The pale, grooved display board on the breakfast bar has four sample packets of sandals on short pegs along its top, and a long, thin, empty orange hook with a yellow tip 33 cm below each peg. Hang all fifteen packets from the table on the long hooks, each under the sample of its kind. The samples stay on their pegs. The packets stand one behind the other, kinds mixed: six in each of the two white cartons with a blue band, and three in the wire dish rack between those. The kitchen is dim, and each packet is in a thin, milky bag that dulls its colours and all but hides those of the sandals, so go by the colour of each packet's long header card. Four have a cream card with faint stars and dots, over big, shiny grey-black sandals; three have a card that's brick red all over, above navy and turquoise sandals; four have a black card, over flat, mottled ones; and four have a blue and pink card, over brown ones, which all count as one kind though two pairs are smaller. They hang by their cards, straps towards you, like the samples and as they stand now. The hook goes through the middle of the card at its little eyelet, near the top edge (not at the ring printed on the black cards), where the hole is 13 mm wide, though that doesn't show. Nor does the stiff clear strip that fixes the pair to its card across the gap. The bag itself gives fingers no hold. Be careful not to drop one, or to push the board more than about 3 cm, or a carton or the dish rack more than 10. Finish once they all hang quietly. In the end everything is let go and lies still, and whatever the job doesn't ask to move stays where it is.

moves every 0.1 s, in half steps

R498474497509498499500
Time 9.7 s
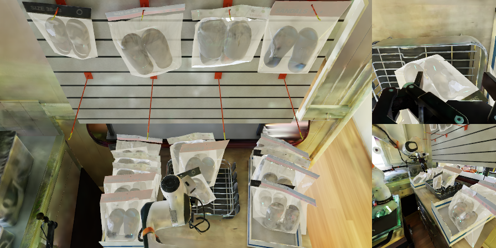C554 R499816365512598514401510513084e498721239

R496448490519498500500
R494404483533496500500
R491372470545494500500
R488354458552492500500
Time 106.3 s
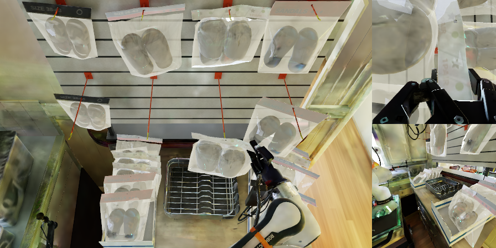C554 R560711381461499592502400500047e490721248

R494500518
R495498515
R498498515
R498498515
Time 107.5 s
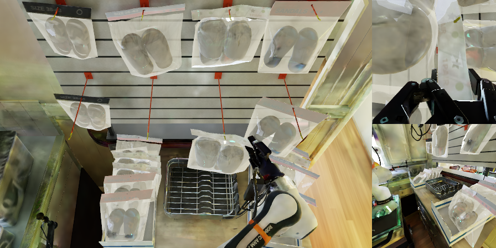C554 R559712387461501592502400502047e492720250

R498494501
R500494500
R500496500
hold
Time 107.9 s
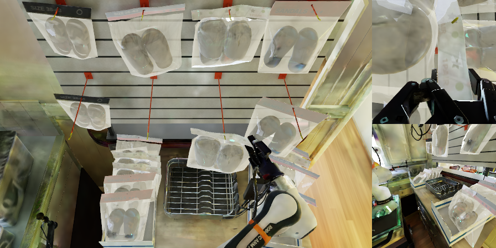C554 R559712387461500592503400501047e492720250

hold
hold
hold
hold
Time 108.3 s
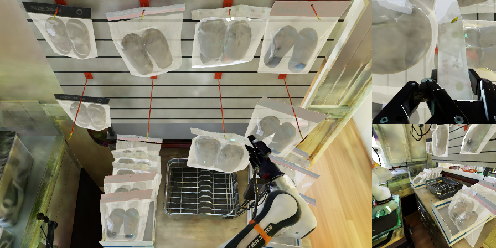C554 R559712387461499592502400500047e492720250

hold
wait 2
R500502514
R500502531
R499502559500502500490
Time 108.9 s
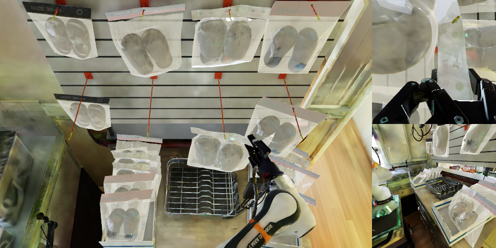C554 R559712389462499592502400500047e493720251

R501500584499504498490
R500496587
R502494593499504498490
R506492596500506500490
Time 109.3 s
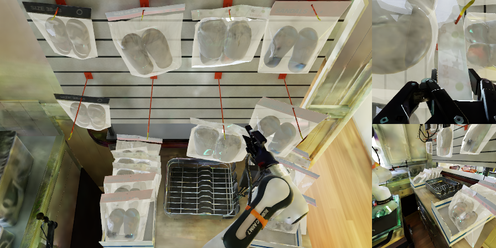C554 R559713401464500593502400501047e497720255

R503492599502508499490
R503492602502508499490
R504492604502508499490
R505490603502506499490
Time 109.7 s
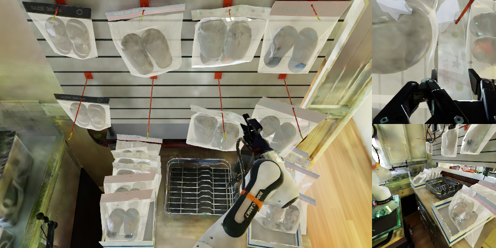C554 R559713414469500595503400501047e502720261

R504490597502506499490
R505490587
R504490575
R506490562501502497490
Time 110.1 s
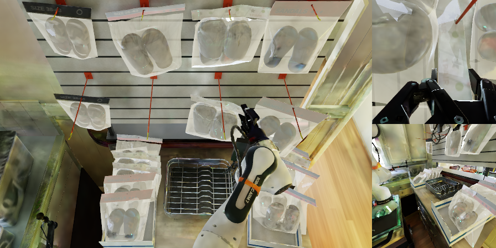C554 R558714426472499596504400500047e508721268

R505488549
R506488539
R506488532
R506488529
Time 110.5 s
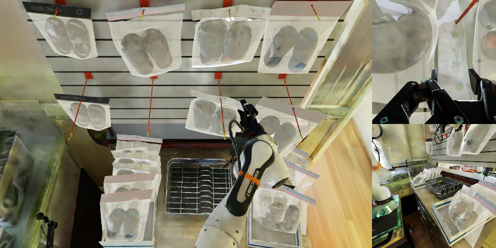C554 R558714431473498596504400500047e511722271

R505488527
R504488526
R504488526
R504488521
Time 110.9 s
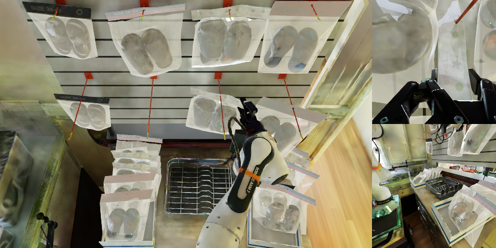C554 R559713434473498596503400499047e513723273

R504490514
R504490510
R504490507
R503488505
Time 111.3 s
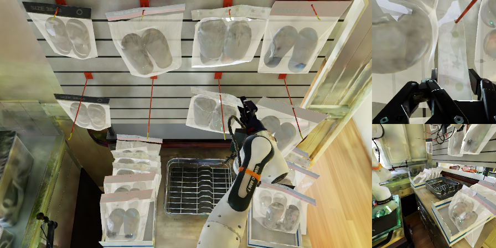C554 R559713435473498596503400499047e514723274

R503488505
R502490503
R504494502
R504498500
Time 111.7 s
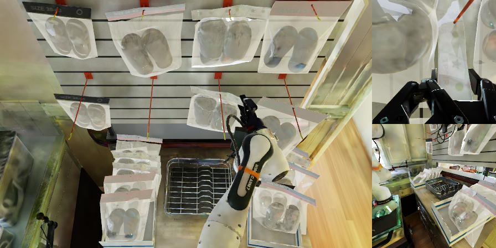C554 R559712436473499596501400500047e515724275

R503500498
hold
hold
hold
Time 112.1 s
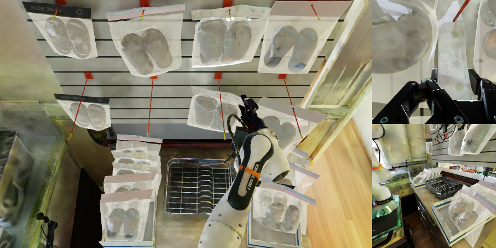C554 R559712436473499596502400500047e515724275

hold
hold
R499500498500500500524
R499500498500500500524
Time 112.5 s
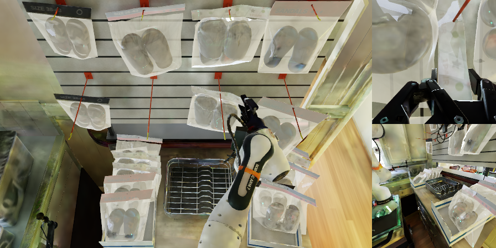C554 R559712436473499596502400500050e515724275

R499500498500500500524
R499502498499500498517
R499508498499500498508
R499510498
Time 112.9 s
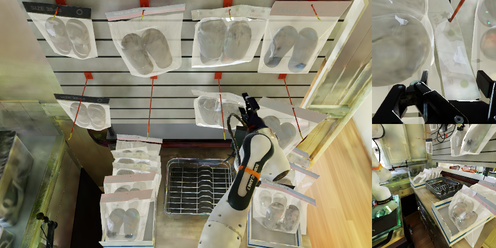C554 R559711436473499596503400499070e515724275

R499510498
R499510498
R499510498
R499510498
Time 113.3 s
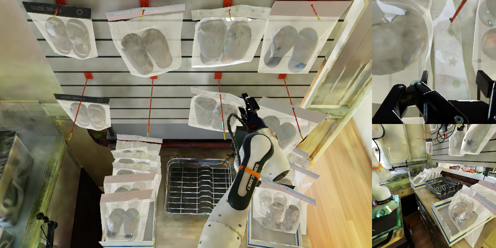C554 R559711436473499596503400500070e515724275

R499506498
hold
R504500481
R508500464
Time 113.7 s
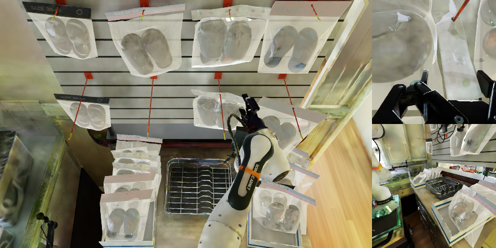C554 R560712436473500596503400500070e515724274

R509506435501498497500
R507512413501494497500
R502510416502494499500
R496518411503492501500
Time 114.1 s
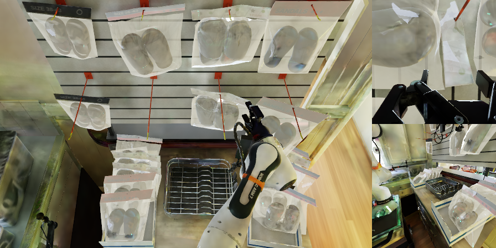C554 R562715426471502596501400502070e511722269

R488524409506490501500
R485532404506488501500
R486522424506492501500
R478526427503490501500
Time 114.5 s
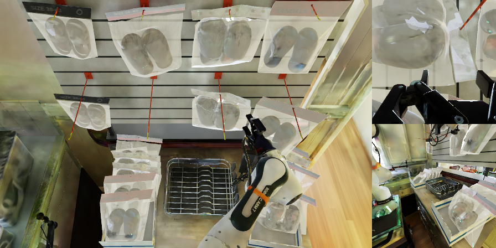C554 R562720415466502594502400503070e506720264

R468530426502488499500
R466532431502488499500
R456542440494486499500
R443550451489486497500
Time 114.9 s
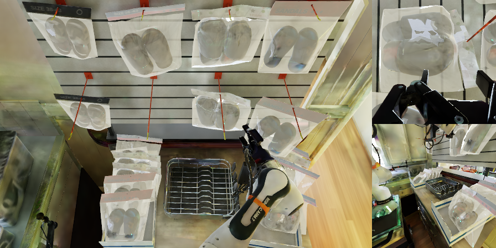C554 R557727407460505591502400506070e502720260

R442546463488486496500
R435546479483488496500
R428546491481488496500
R418550501476486496500
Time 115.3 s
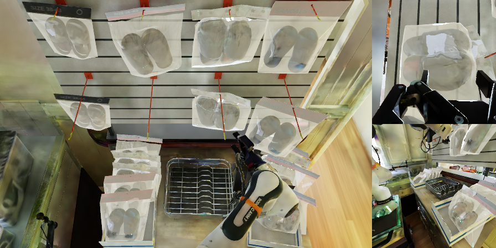C554 R549736404454515588497401515070e498720258

R436532503483490499500
R437532504481492500500
R436536503480492498500
R425544504476490496500
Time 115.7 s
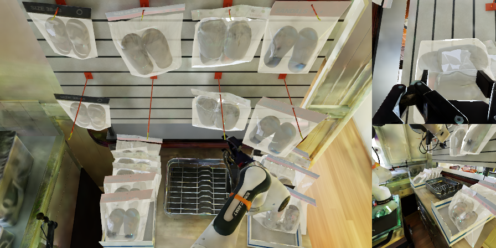C554 R539744405449525583494403525070e497720258

R441528504482494497500
R440528502481494496500
R436532500480494494500
R426540499479494492500
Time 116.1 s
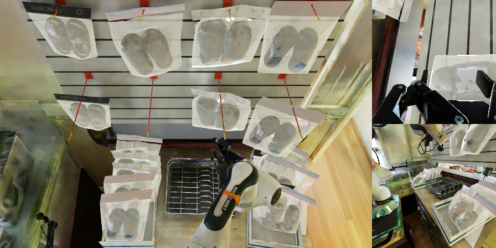C554 R530751405446535576489407535070e495720257

R442526501484496493500
R440526498483496492500
R436528493482496490500
R425534490479494489500
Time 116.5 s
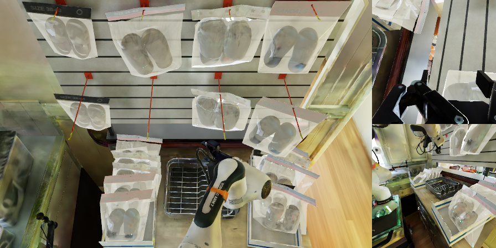C554 R520758404444545569482412543070e493720257

R441522492485496491500
R439522489486496490500
R435526486485496488500
R426532483483494485500
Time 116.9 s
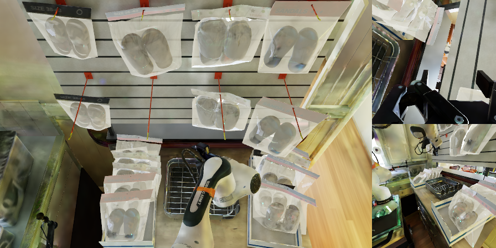C554 R510764402443554562475417550070e490721256

R440522488488496489500
R437518483487496487500
R436520476488494484500
R425526471487492482500
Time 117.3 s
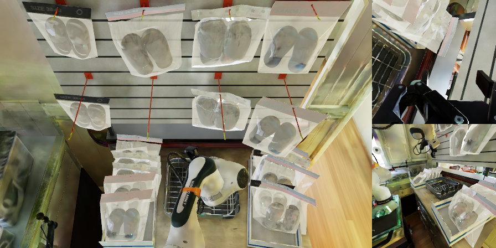C554 R501769399444563554466423554070e487721254

R440516476490494487500
R437514471492494486500
R436516465490492485500
R425520460489490483500
